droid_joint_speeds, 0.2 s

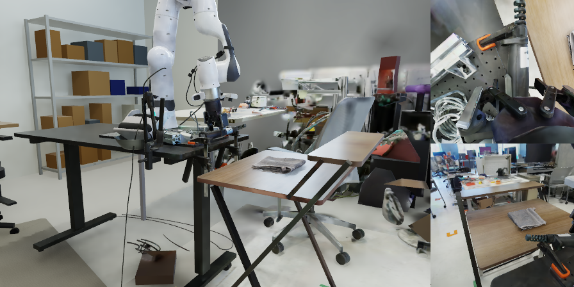R joints 34 10 -21 -163 81 167 42, 309 32 110, 5 20 -98, 95 -31 -1, 86. Camera 1121 -1170 320, -56 81 -17, 82 57 0

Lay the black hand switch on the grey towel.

[0.00, 0.00, 0.00, 0.00, 0.08, 0.00, -0.09, 0.50]
